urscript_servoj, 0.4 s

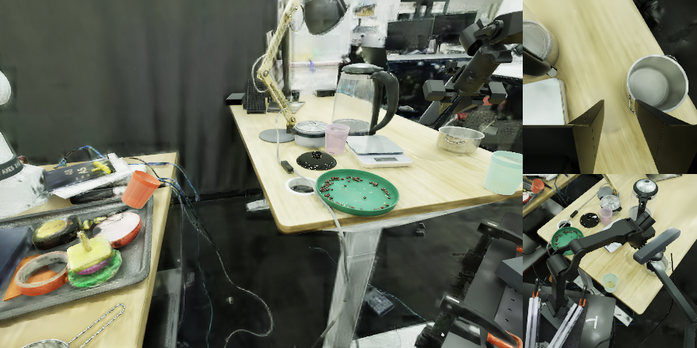R joints -16 108 93 -44 2 6, 456 -138 136, 49 -18 -86, -38 -92 -2, 35. Camera -156 554 337, 86 -18 -48, -21 -98 -2
servoj([-0.2803, 1.8873, 1.6270, -0.7715, 0.0367, 0.1107])
rq_move(150)

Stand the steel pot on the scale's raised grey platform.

servoj([-0.3283, 2.1682, 1.9359, -0.9092, 0.0521, 0.1152])
rq_move(135)
